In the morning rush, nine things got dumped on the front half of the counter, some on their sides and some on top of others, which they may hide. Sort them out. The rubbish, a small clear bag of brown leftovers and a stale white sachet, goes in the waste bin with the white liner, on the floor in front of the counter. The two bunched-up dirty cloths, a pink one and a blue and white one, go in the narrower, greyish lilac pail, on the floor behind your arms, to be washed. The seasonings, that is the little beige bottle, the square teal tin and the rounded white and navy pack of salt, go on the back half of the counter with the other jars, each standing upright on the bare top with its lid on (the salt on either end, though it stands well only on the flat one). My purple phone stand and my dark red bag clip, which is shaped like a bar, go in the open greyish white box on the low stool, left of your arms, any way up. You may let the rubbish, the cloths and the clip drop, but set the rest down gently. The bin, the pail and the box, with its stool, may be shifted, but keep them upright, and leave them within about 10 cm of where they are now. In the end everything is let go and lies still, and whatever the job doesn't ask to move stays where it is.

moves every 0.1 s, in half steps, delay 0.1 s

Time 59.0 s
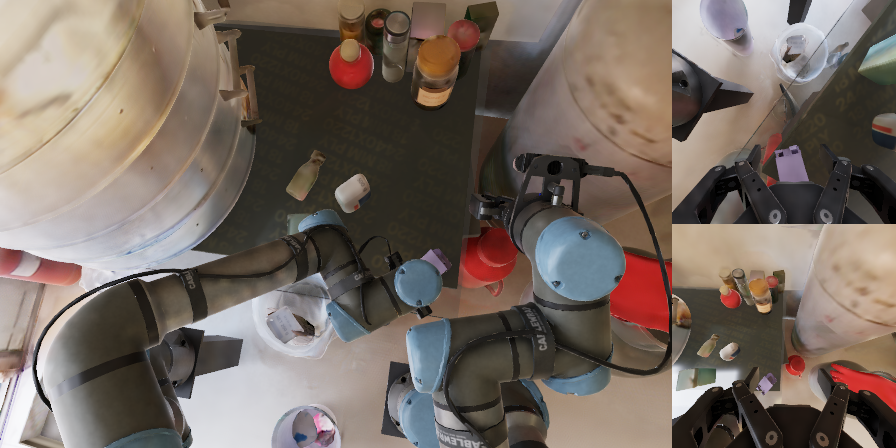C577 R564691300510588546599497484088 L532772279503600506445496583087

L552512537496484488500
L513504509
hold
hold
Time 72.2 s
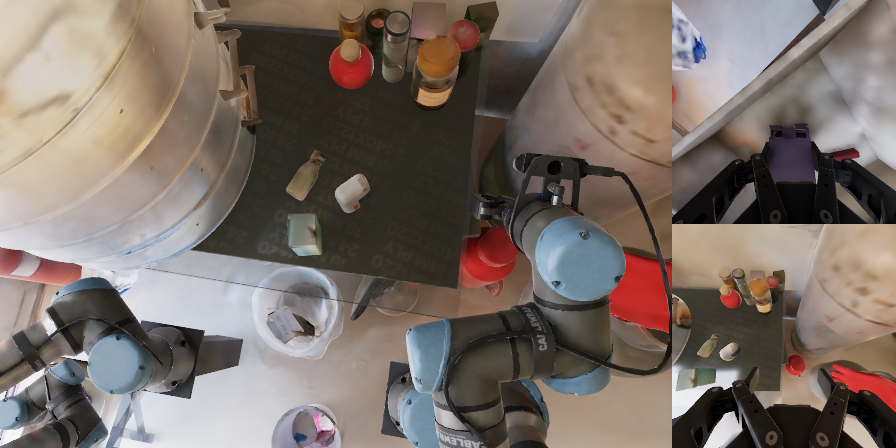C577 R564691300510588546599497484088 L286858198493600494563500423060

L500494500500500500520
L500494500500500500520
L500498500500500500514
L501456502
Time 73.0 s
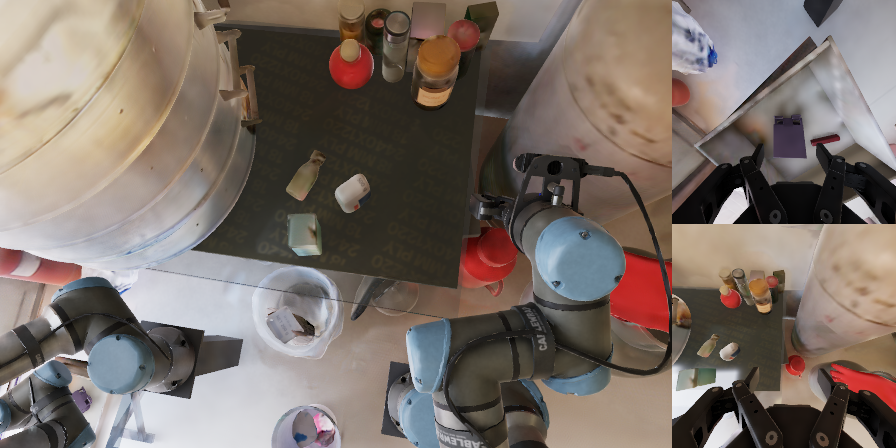C577 R564691300510588546599497484088 L286842198493600494563500423079

L504378503
L503424501
L501468502
hold
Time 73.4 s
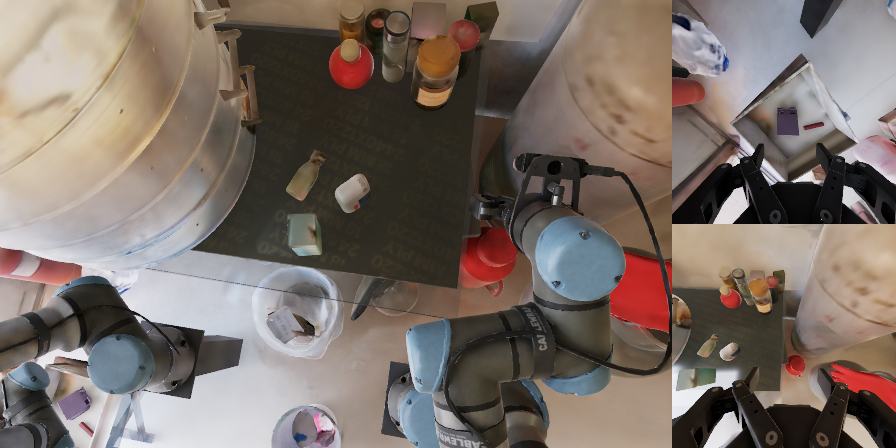C577 R564691300510588546599497484088 L287824199493600494563500423079

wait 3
R496504504498500501500
R482516518492502506500
R462536537483504515500
R442558554473506522500
R428576565467510528500
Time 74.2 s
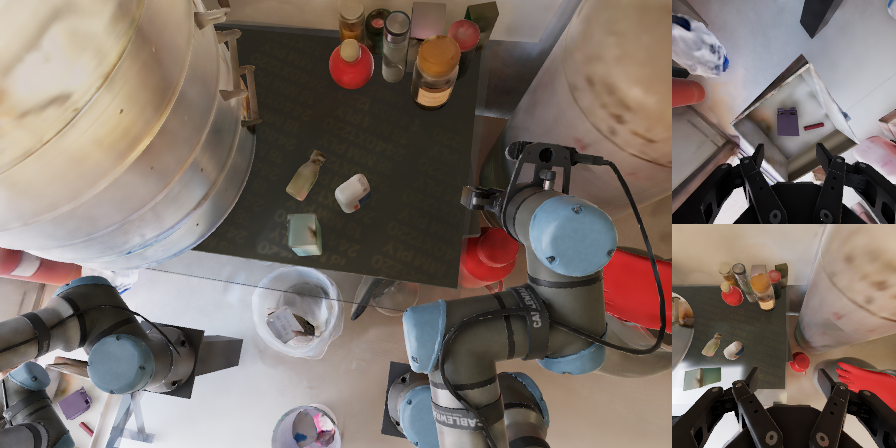C577 R559696305503592538598504482088 L287824199493600494563500423079

R414594574460514531500
R403608580453518535500
R395622580446522536500
R393632576442526536500
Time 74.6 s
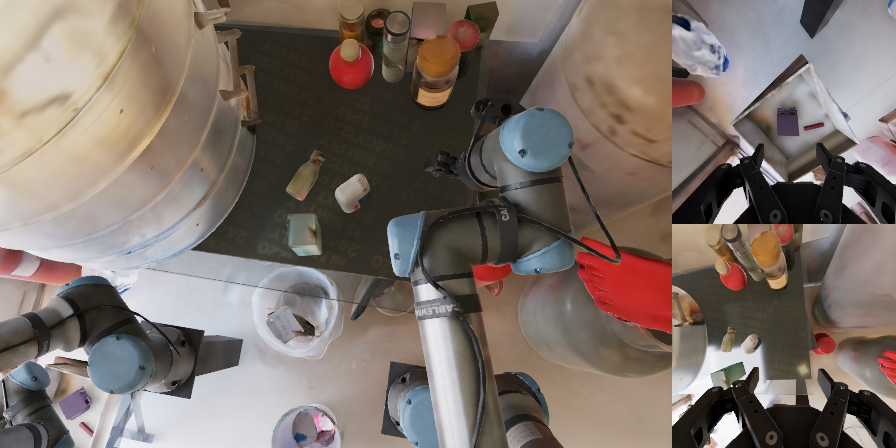C577 R544712317488598515595516471088 L287824199493600494563500423079

R393640572439530535500
R396642565437532531500
R402642558438534529500
R411638549440534523500
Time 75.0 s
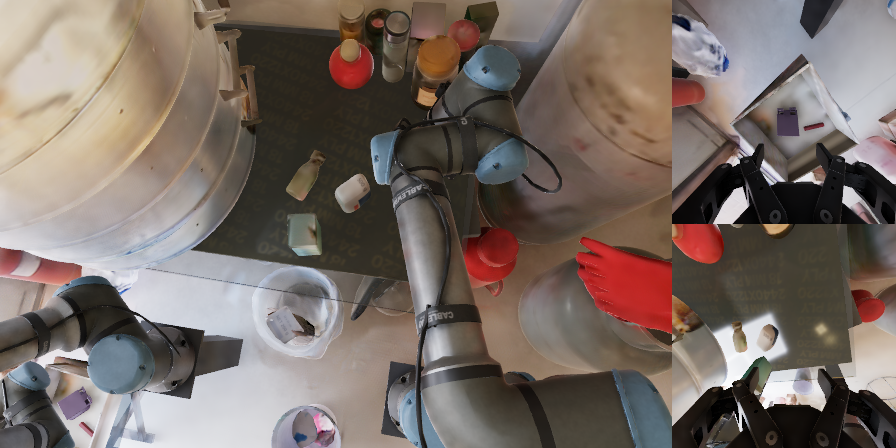C577 R524738330467592482583519447088 L287824199493600494563500423079

R420630540445532519500
R433616531450530516500
R445598523459524512500
R460576518469518509500
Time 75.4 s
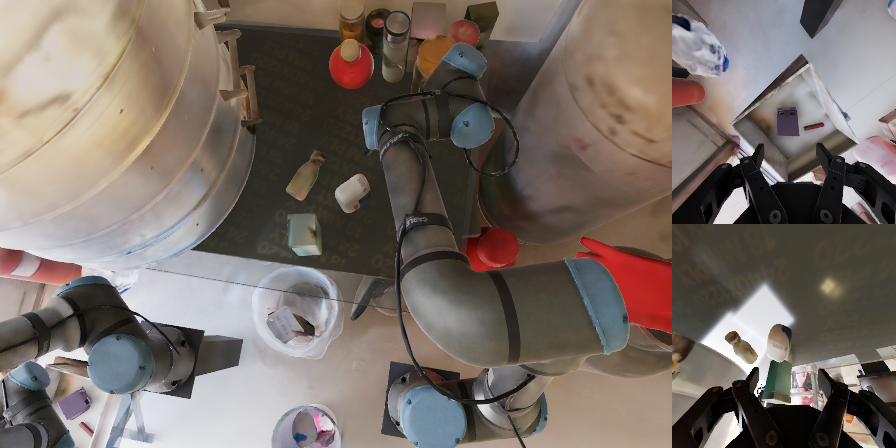C577 R510761338450577461568507427088 L287824199493600494563500423079

R477546512480512505500
R489520505490506503500
R498504501
hold
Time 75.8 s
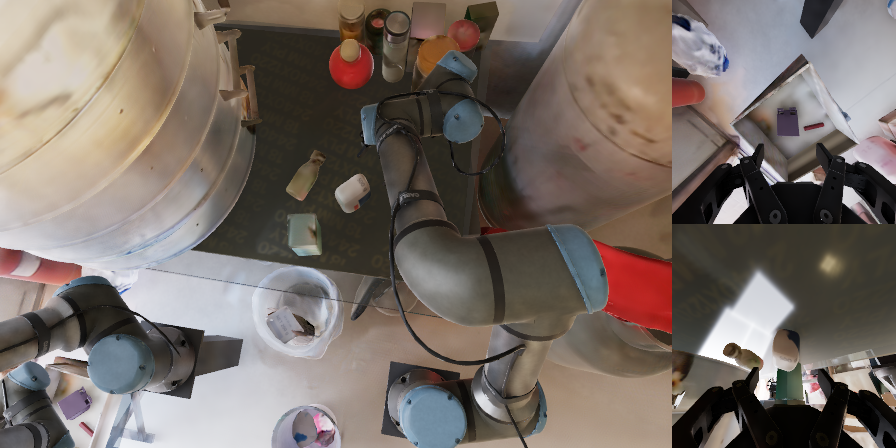C577 R506768339445570455563500422088 L287824199493600494563500423079

hold
hold
R497512495
R493522490
R493520490
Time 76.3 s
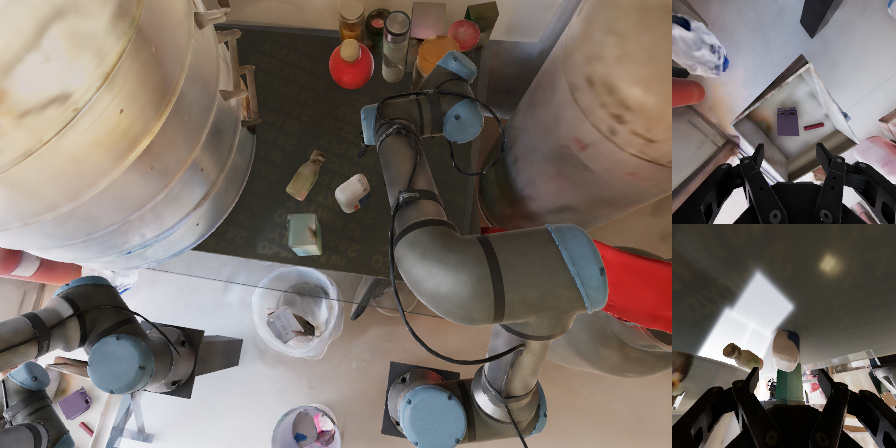C577 R506769339445571455563500422088 L287824199493600494563500423079

R488518490
R483518488
R479524486
R479524486
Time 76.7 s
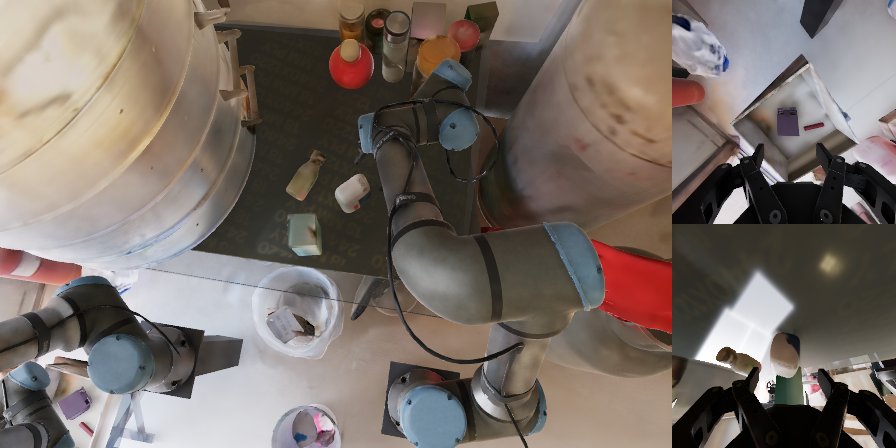C577 R503774337445571455563500422088 L287824199493600494563500423079

R481524485
R481520485
R481520485
R481522485
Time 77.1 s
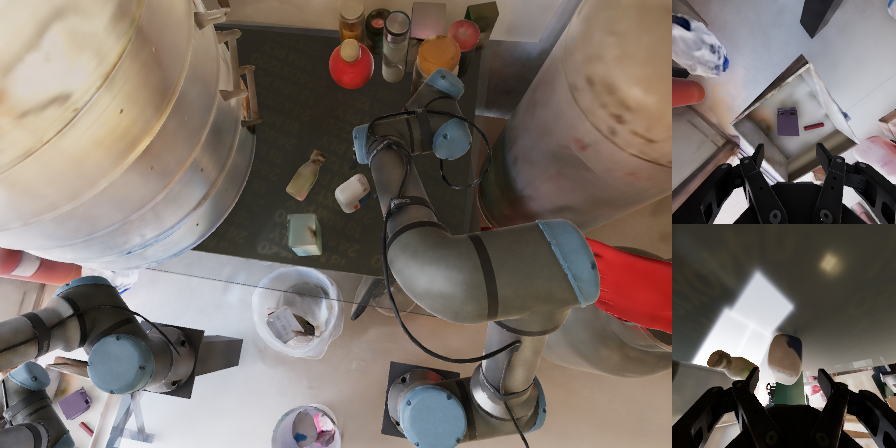C577 R500778334445571455563500422088 L287824199493600494563500423079

R479524486
R479524486
R479522486
R482520487
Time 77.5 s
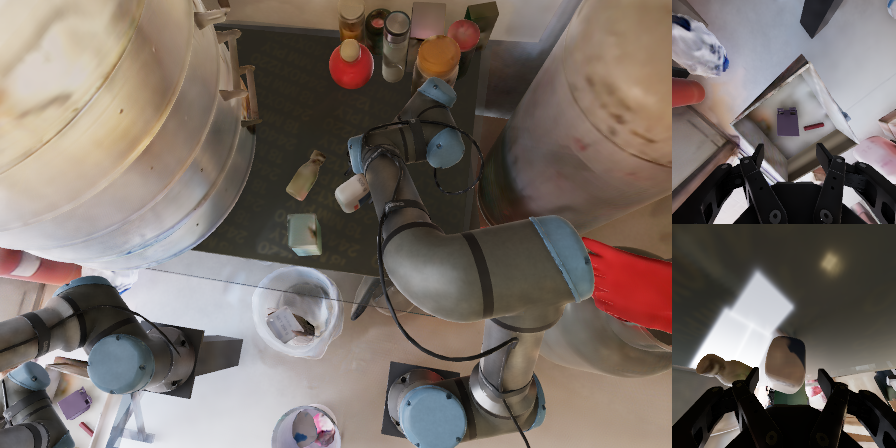C577 R497781332445571455563500422088 L287824199493600494563500423079

R488514490500500500460
R492510493500500500460
R496504496500500500460
R496502497500500500460
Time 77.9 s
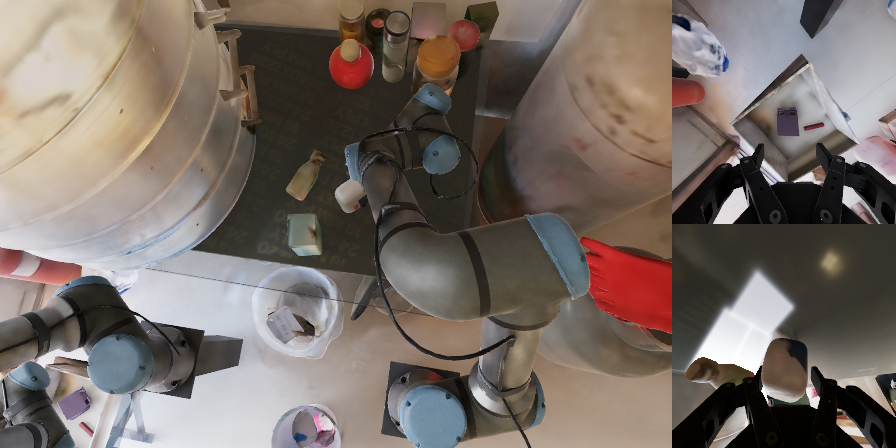C577 R495784330445571456563500422062 L287824199493600494563500423079

R497500499500500500460
R497500499500500500460
R497500499500500500460
hold
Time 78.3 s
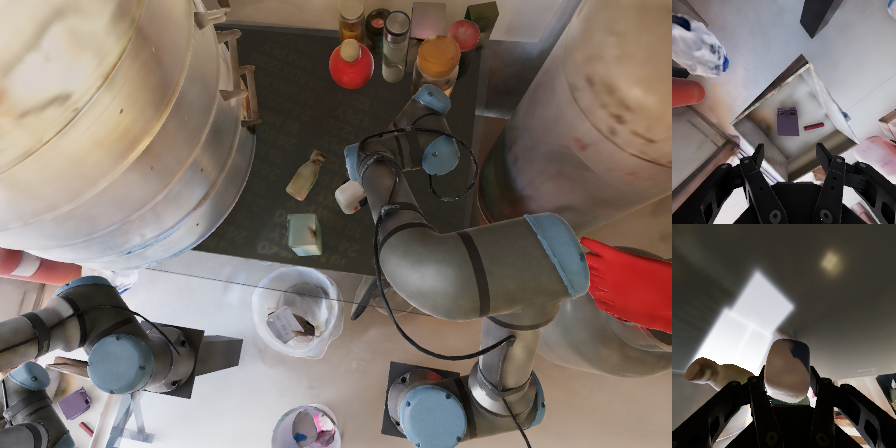C577 R495784330445571456562500422062 L287824199493600494563500423079

R511466504510500493490
R521430507520500486490
R532420515531500478490
R535440516535502476490
R538458517538502474490
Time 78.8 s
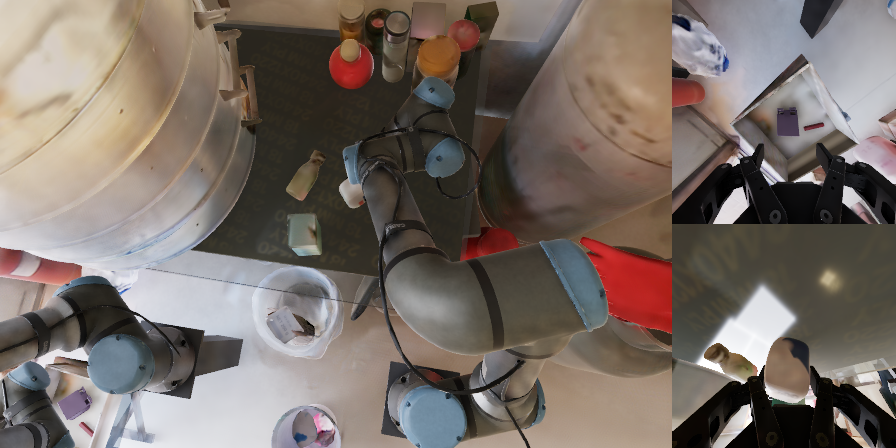C577 R500774332452581466562504422062 L287824199493600494563500423079

R538460517537502475490
R538464519536502473490
R538466519536502473490
R539466516536502473490
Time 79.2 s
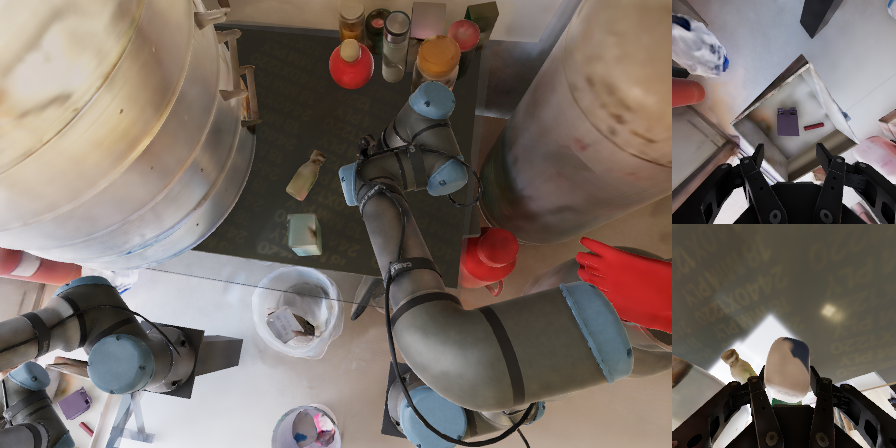C577 R508767336469595489563512423062 L287824199493600494563500423079

R538466517536502473490
R538468517536502473490
R538468519536502473490
R523478511523500484490
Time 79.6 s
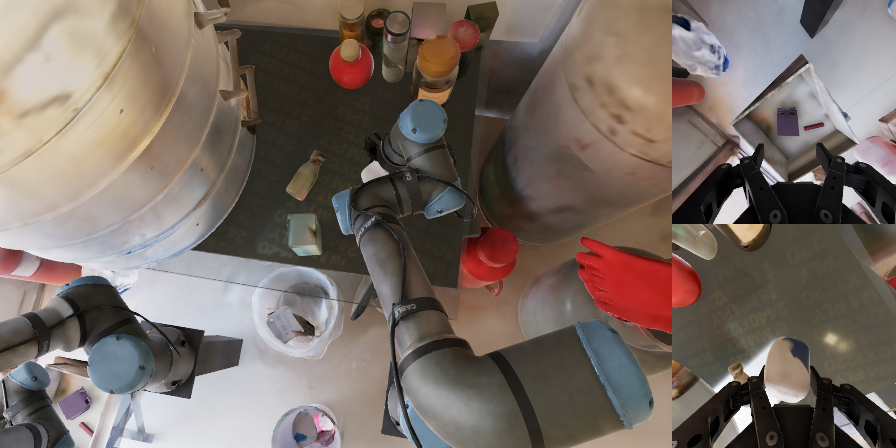C577 R514762338484598509564517425062 L287824199493600494563500423079

R509488504511500495490
hold
hold
hold
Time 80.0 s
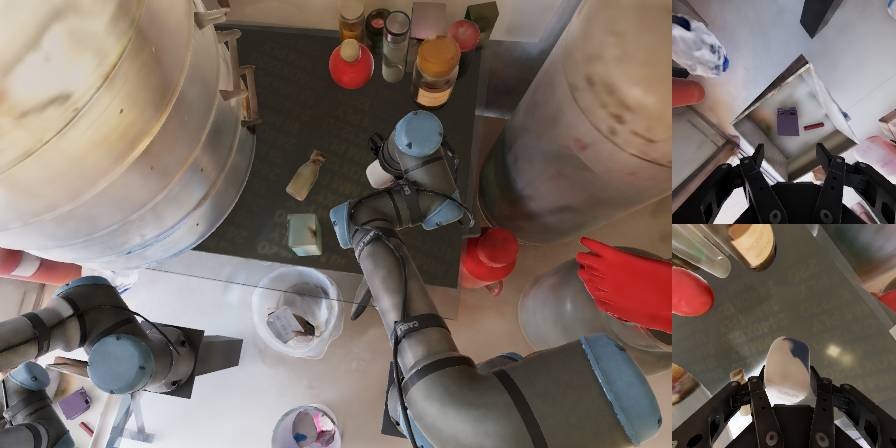C577 R516761339489598516565519426062 L287824199493600494563500423079

hold
hold
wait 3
R506506508503498496490
R520518530510494488490
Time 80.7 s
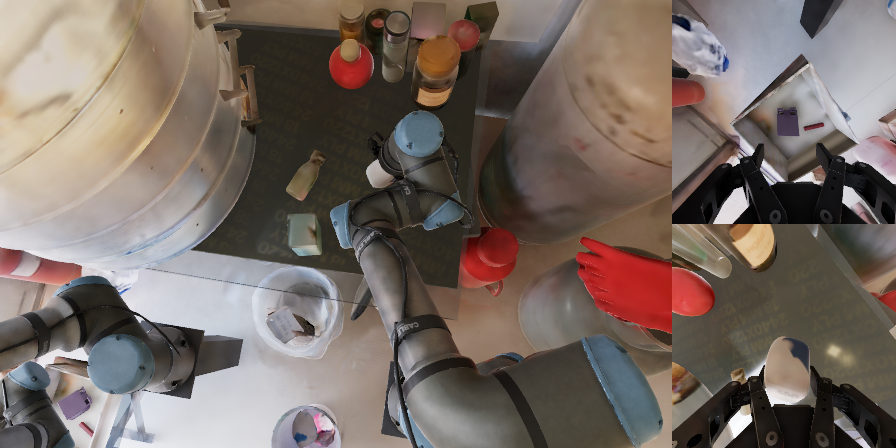C577 R516760339488598516565520427062 L287824199493600494563500423079

R542536562519488475490
R563552589525482465490
R579558604529478454490
R590556609529478447490
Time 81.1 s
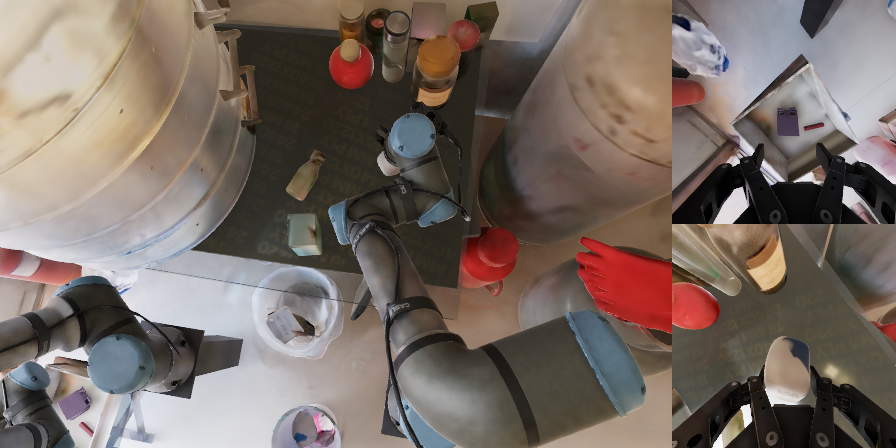C577 R527768354505595530575516436062 L287824199493600494563500423079

R597548604529480443490
R595540591528482444490
R590530573524486445490
R581522554518490451490
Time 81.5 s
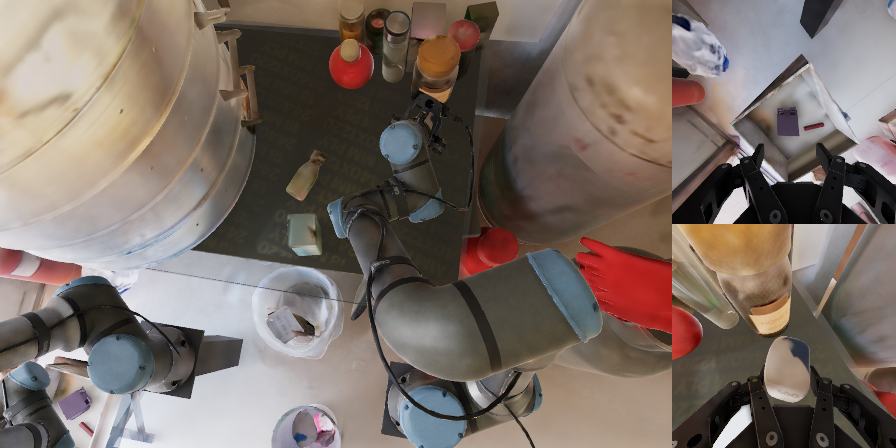C577 R542774370530583547584500446062 L287824199493600494563500423079

R563514536512494461490
R538510519505496475490
R515504508502500490490
R504502503
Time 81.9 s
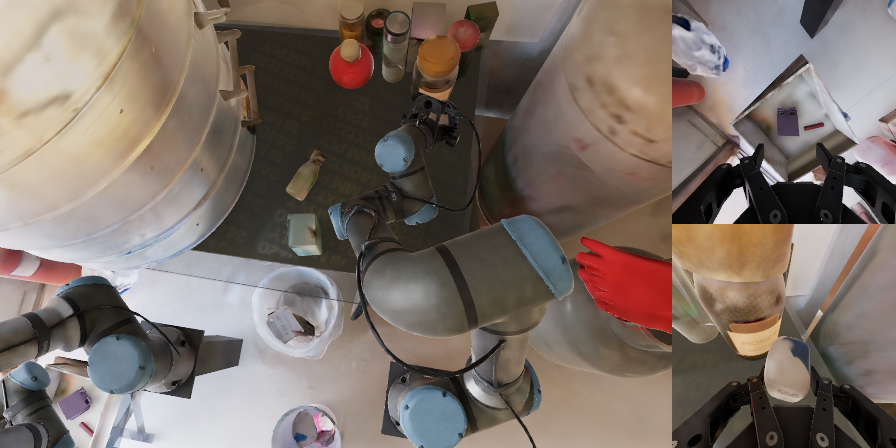C577 R553777376545571554585485449062 L287824199493600494563500423079

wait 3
R500502500
R500506500
R500506500
R500508500
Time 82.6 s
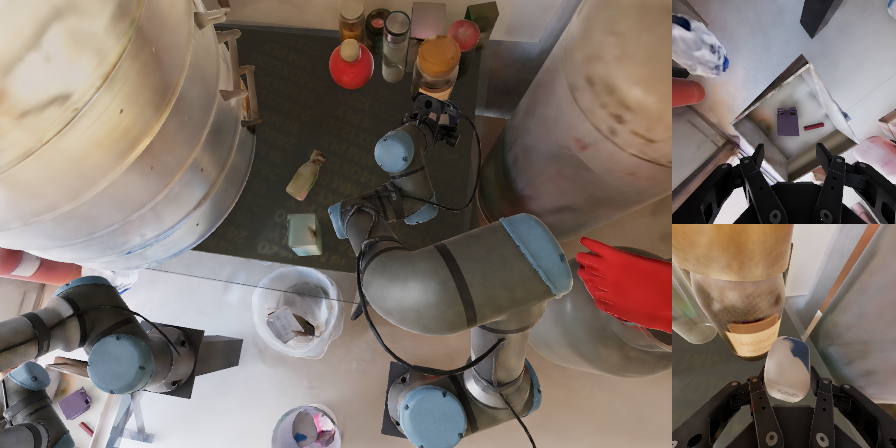C577 R553777376545571554585485449062 L287824199493600494563500423079

R500506500
R500508500
R500506500502500499490
R500508500
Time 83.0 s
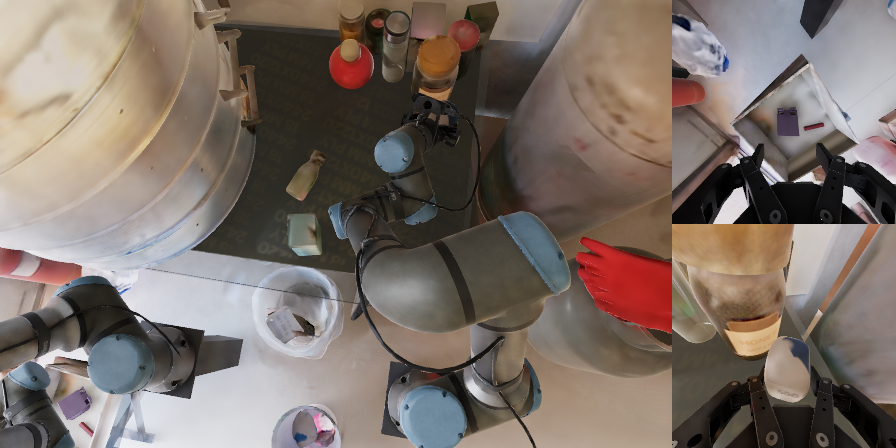C577 R553778376545571554585485449062 L287824199493600494563500423079

R499506498
R499508498
R499508498
R500508500
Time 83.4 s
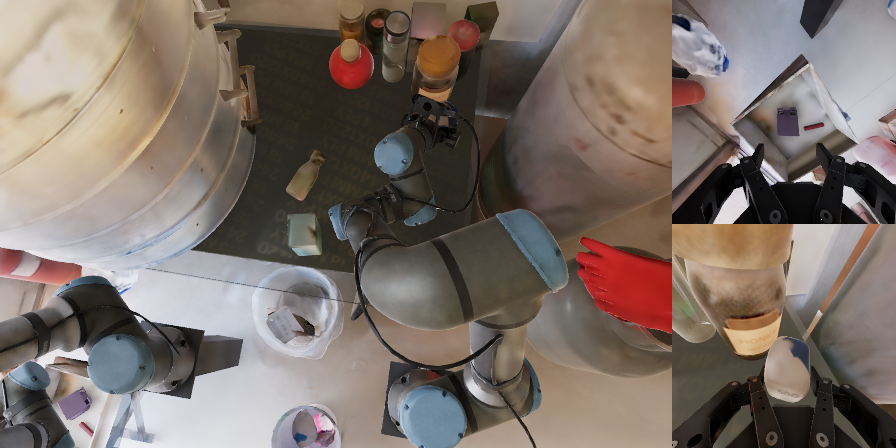C577 R553779376545570555585485449062 L287824199493600494563500423079

R500506500
R500506500
R500506500
R500506500
